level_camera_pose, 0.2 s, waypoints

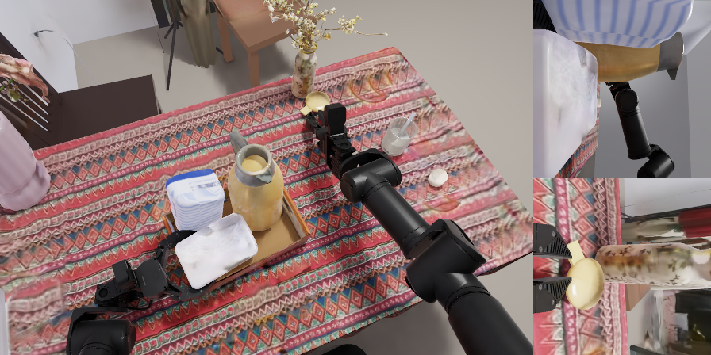R 152 899 653, -20 47 86, 97 0 23, 23. L -126 832 216, 89 0 45, 45 0 -89, 104. Camera 925, 0 90 44, 100 0 0
R538725413480547586597500523023 L469708304589500545545500411104

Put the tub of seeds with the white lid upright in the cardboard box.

R539725413480548586597500523024 L469709304589500545545499411080
